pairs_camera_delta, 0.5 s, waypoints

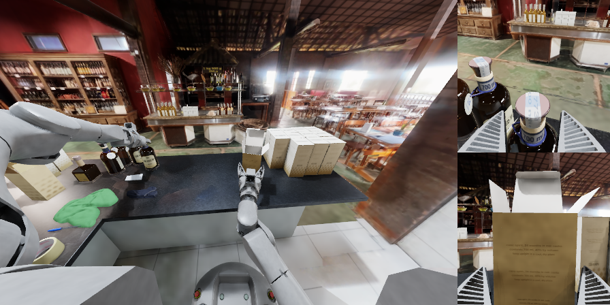R 126 76 724, 19 -49 85, 98 8 -17, 119. L -596 -67 893, -31 2 95, 93 -19 31, 71. Base. Camera 599, -1 -87 -50

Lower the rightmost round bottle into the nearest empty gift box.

R: position x=+0 y=-1 z=+2 rotation rx=-0.2 ry=-0.8 rz=+0.1 | L: position x=-2 y=+6 z=+11 rotation rx=-0.1 ry=+0.0 rz=+0.0 grip=+1 | base forward=+0 left=+0 turn_left=+0.0
